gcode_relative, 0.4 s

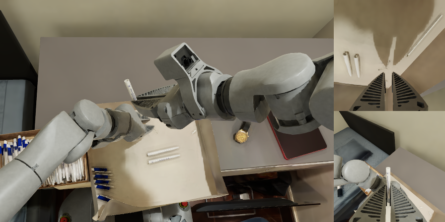R 604 -34 324, 34 47 -81, 68 -72 -13, 8. L 643 -84 43, 22 -54 -81, 92 39 0, 18. Camera 372 27 881, 34 -19 -92, -14 -98 15

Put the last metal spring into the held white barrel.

T1 G91 G1 X3.6 Y2.4 Z-0.4 A1.1 B-0.2 C-1.4 S4.8
T2 G91 G1 X-1.1 Y-1.0 Z-7.8 A-0.1 B-0.1 C-0.9 S20.2
